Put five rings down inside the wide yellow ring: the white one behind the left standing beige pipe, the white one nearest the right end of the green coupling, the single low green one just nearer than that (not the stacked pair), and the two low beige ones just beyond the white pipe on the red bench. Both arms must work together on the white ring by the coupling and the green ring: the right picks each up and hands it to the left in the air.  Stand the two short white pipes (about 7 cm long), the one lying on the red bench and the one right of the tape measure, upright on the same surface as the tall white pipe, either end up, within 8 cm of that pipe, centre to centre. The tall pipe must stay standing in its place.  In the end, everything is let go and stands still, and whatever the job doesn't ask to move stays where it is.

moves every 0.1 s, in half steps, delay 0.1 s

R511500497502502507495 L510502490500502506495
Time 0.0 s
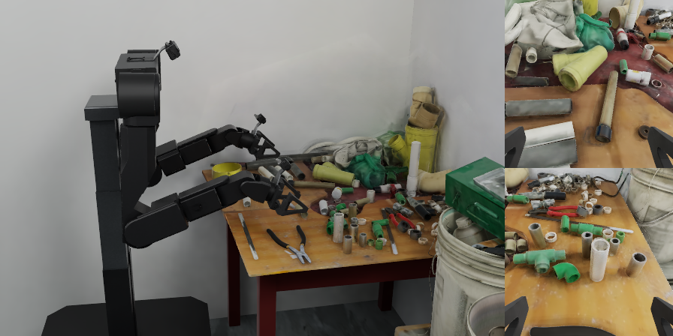C520 R537668639592538511513498401099e424677612 L523667755591538513515498401099e407677749

R522500491502504513495 L519500480499504510495
R559492481505508524492 L549496450498508520492
R583494471508514538492 L573502426498512531492
R609488460511520546492 L596502398494518538492
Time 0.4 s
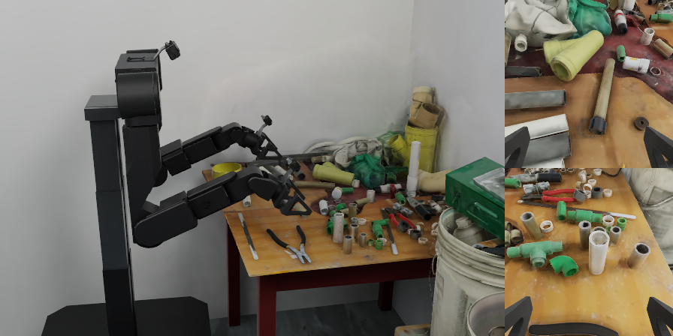C520 R542670638584553509510502401090e434676614 L527669751585551510512499401090e415677748

R613492461513520553492 L600508391494518547492
R615498462513520556492 L601514386494520550492
R608502464513520559492 L598516384495520553492
R598508463512520563492 L590522387495520558492e658424478
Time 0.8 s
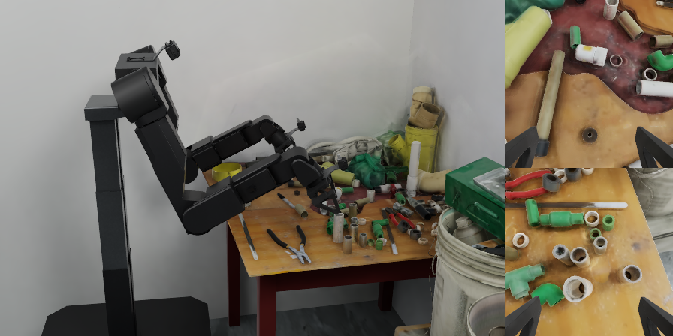C520 R562667633559581507495512401077e466666616 L544671731563577498501496400077e445671742

R592508460510520565492 L586524383496522560492e656404480
R575524461502514554492e627338391 L573534404500520550492
R559542432485516549494e596366459 L558548418498514542492
R534564466498512534500 L530566448499508527492
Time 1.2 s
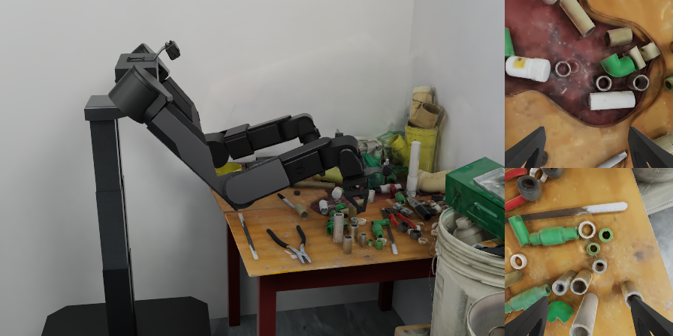C520 R579667629528596510480516403065e492643606 L561674711533594489490491401065e472655738

R514572497501504517500 L513572474502504516492e528470505
R495566514502500510500 L501558493502502510492e513484521
R493544513502500507500 L503536514510502504492
R496520507 L511506521504498498492
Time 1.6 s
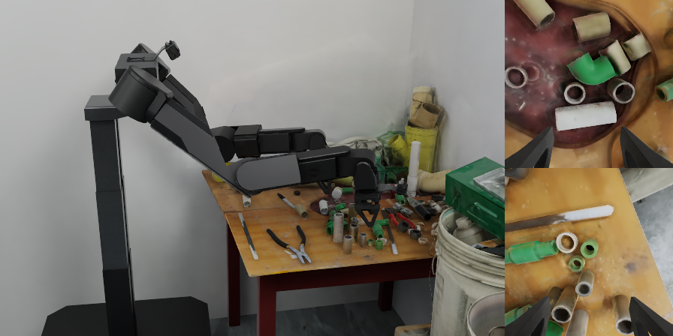C520 R583676626519598508474513404063e498635607 L563686703522597486487488402052e478649735

R497512506 L507496513504498498492
R497506509e503494500 L504496507503500500494
R497506509 L504496507
R499504499 L504494507
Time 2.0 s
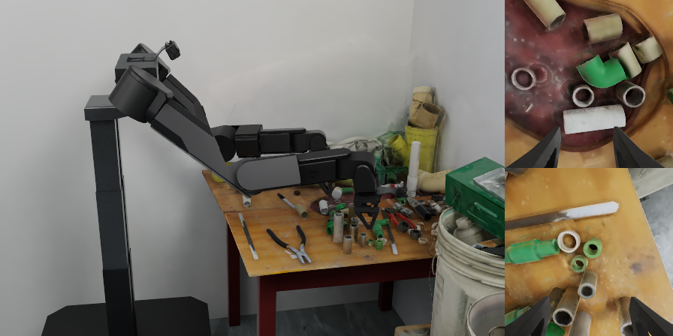C520 R583678628518598510475514404063e498635607 L564687704522597487488489401042e478649736

R498504496 L504494507
R498502496 L504496507
L503498506
L500500506
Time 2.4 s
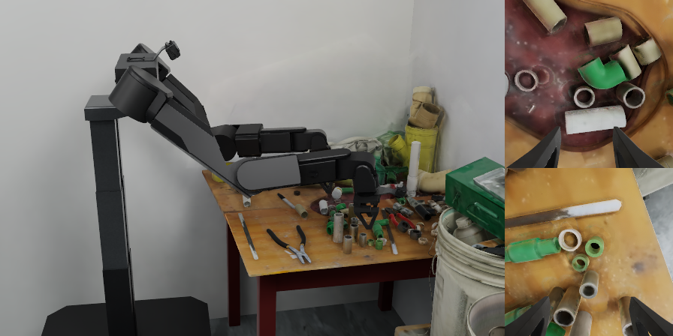C520 R583678628517598510475514404063e498635607 L564686705522597487488490401042e479648736

hold
hold
hold
hold
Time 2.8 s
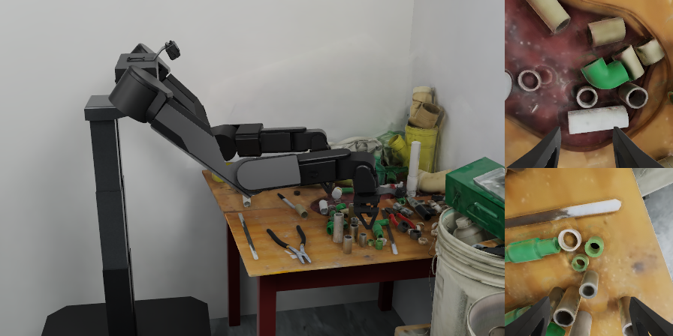C520 R583678628517598509475514404063e498635607 L564686705522597488488490401042e479648736

hold
R503504497 L501506499
R503508497 L503510497
R507518498500496500500 L506522497
R510524504501494499500 L508528494500500500500
R510532507504496501500 L508536488e514482505
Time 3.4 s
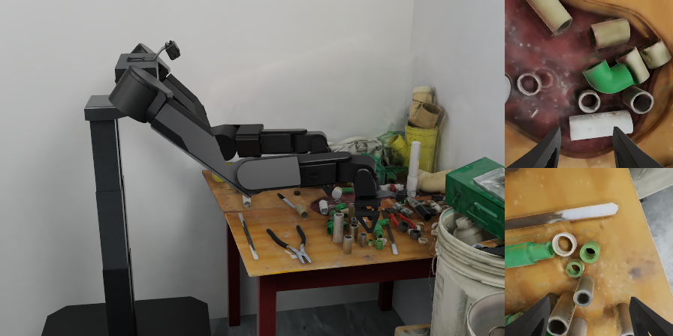C520 R584681626518598508476512404063e499634608 L565689706523597488488491401042e479648736

R513534510504494501500 L509538484e519478504
R513534515504494501500 L508534500506500500500
R511534524506494503500 L507530504
R505530527506496503500 L504526496
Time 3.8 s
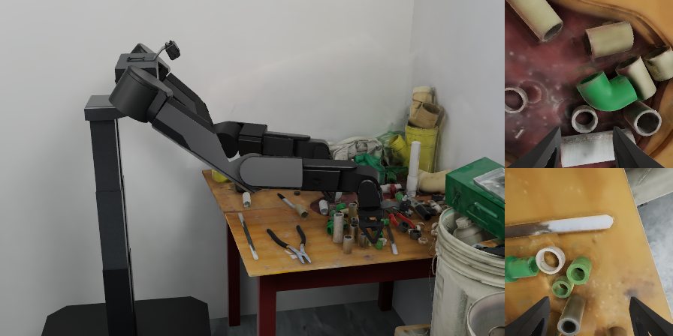C520 R586688624518598509480513403063e501632609 L567695704524596487488490401042e482645737

R504526523 L504520493
R504516523 L505516489
R502508524 L504514484e515480495
R505498527 L501508479e513482495
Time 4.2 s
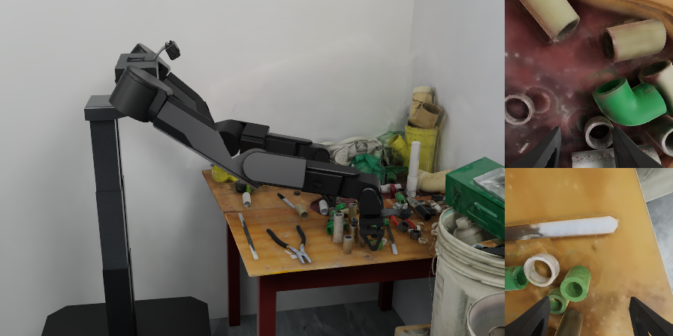C520 R586693625516598509480512403063e502630611 L568699705524596488490490401042e483643737

R505494527 L500508494504504501500
R506492525 L500504494
R506492525 L503498494
R506494525 L503496491501500499495
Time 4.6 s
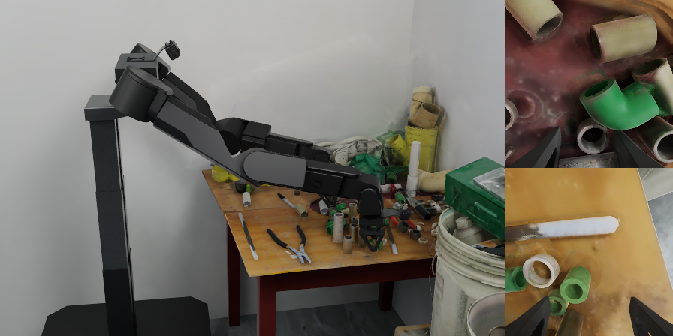C520 R586694625516598509480513403063e503630611 L568701704523597487489489401042e484642737

R503496520 L503496491501500499495
R502498510 L501496490500502500492
L501496493500502500492
L503498494500500500492
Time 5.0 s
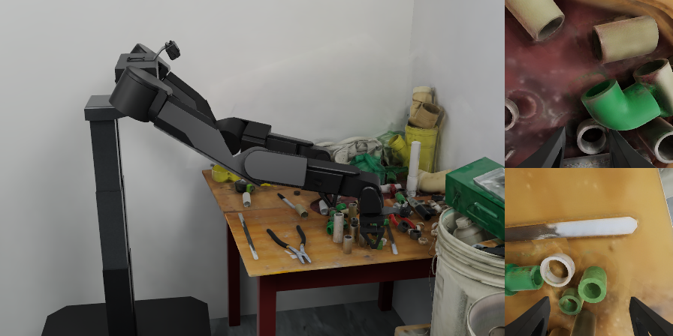C520 R587693628517598511481514403063e503629613 L568701704523597488489490401032e484641737

L501498493500500500492
L498500493500500500492
L500500494500502500492
L500500497500500500492
